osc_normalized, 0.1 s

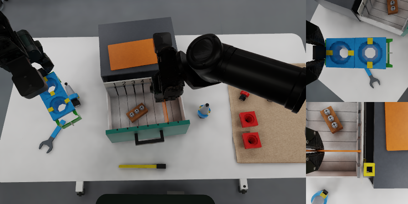R 489 -34 125, 13 2 -99, 13 -99 0, 3. L 507 311 273, 17 11 -98, -53 85 0, 26. Camera 174 -3 850, 39 1 -92, 0 -100 -1

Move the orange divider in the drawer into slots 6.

[0.003, 0.001, -0.017, 0.000, 0.000, 0.000, 1.00, 0.000, 0.000, 0.000, 0.000, 0.000, 0.000, 1.00]
